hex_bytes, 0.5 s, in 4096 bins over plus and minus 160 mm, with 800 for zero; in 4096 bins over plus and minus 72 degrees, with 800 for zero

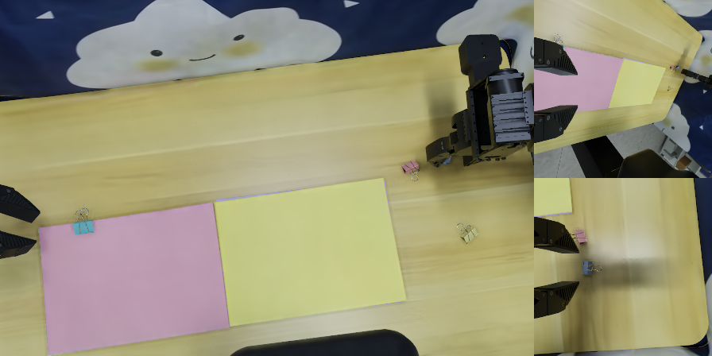R 307 961 250, -1 100 0, 100 1 5, 43. L -332 824 112, 74 64 -20, 14 -44 -89, 45. Camera 1018, 0 98 22, 100 0 0

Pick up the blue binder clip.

8278109DB8027FE84E9B27FB80480280080080091D
